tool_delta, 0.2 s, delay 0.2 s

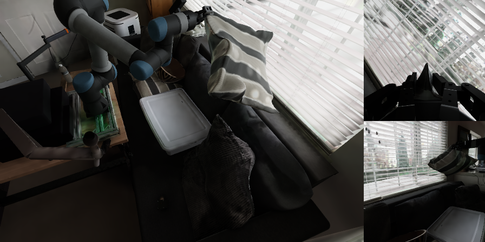R 114 303 879, 74 6 67, 51 -70 -50, 28. Camera 1180, -1 76 65, 100 1 0

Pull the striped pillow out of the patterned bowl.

R332449538492491454473
